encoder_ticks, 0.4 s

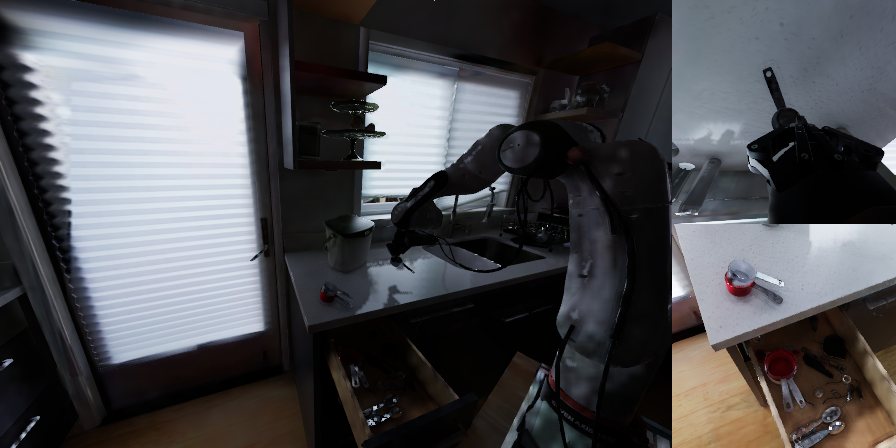R joints -10 14 -6 -122 13 154 -14, 621 -169 97, 30 -1 -95, 22 97 6, 4. Camera 36 606 525, 77 -58 -27, -60 -80 1
1933,2208,1982,656,2200,3797,1894,4

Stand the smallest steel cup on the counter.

1924,2264,1951,689,2180,3822,1939,0
